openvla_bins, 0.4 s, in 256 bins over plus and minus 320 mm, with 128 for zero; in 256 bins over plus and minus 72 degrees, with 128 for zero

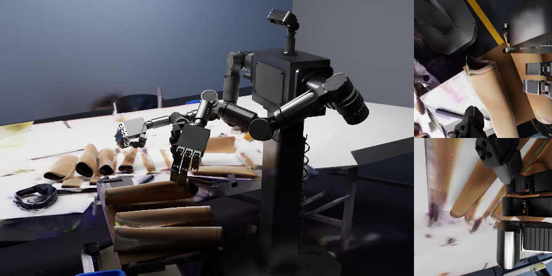R -404 43 2328, -20 75 63, 97 23 3, 0, tips -64 -91 109, -59 -91 115, -33 -100 105, -6 -90 64. L -98 101 1625, -35 61 71, 18 79 -59, 86, tips -58 65 140, -77 161 130, -56 189 129, -11 105 32. Camera 822, 0 -94 -34

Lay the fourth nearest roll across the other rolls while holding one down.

128 127 128 124 132 127 87 129 137 139 125 120 135 124 116 139 128 128 128 128 128 128 128 128 128 176 128 128 128 128 128 128 128 128 128 128 128 128
